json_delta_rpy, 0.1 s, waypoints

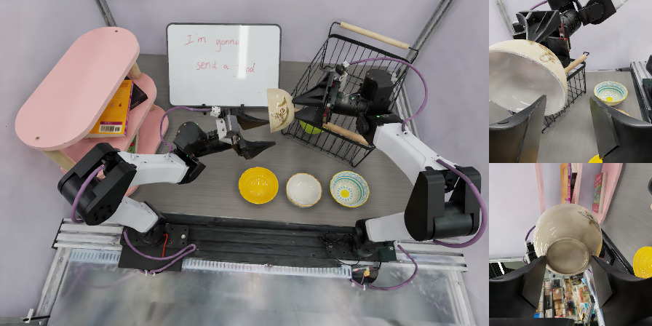R 301 -87 291, 28 95 -12, 6 -14 -99, 60. L 229 -12 266, 20 -95 26, -95 -25 -17, 53. Camera -187 28 887, 46 2 -89, 6 -100 0

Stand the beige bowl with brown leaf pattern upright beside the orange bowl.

{"right": {"rotation": {"roll": -0.3, "pitch": 0.2, "yaw": -0.3}, "grip": 0.22}, "left": {"position": {"x": 8.5, "y": -15.6, "z": 11.4}, "rotation": {"roll": 0.0, "pitch": -1.0, "yaw": 0.1}, "grip": 0.63}}
